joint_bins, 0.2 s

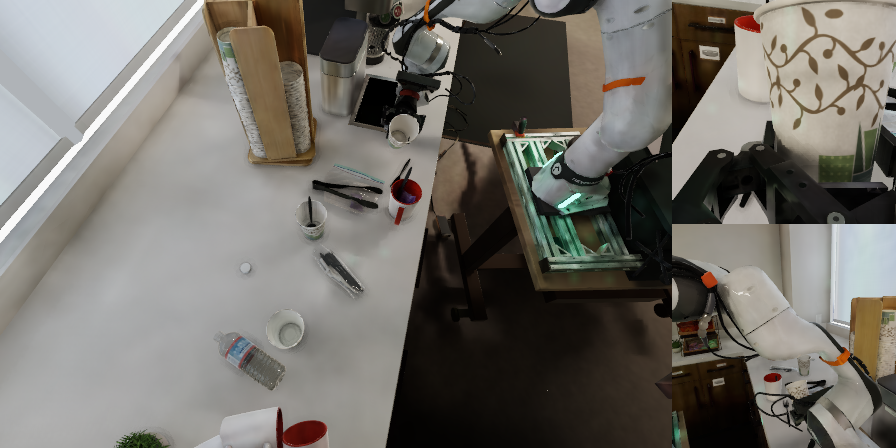R joints -45 44 1 -106 58 89 19, 489 -157 89, 25 94 -24, 97 -24 10, 68. Camera 695 539 857, 0 -45 -89, -100 1 0

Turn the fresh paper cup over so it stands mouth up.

131 130 127 127 128 132 129 196
